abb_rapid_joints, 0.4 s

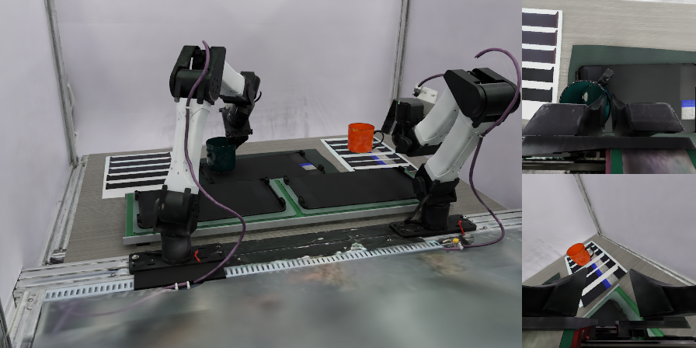R joints 2 60 8 52 41 16, 300 -394 152, 79 -61 0, -59 -76 -27, 88. L joints -31 116 88 -20 -27 -25, 469 96 96, 74 8 -66, 9 -100 -2, 7. Camera -914 343 565, 90 -22 -38, -24 -97 0
T_ROB_R: MoveAbsJ [2.3,59.6,7.9,51.7,40.6,16.0], vmax, fine, tool0;
T_ROB_R: g_MoveTo 88.2;
T_ROB_L: MoveAbsJ [-30.9,115.8,87.6,-20.2,-27.1,-25.2], vmax, fine, tool0;
T_ROB_L: g_MoveTo 7.3;

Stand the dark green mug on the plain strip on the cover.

T_ROB_L: MoveAbsJ [-31.4,115.3,84.8,-17.7,-27.2,-25.3], vmax, fine, tool0;
T_ROB_L: g_MoveTo 0.0;
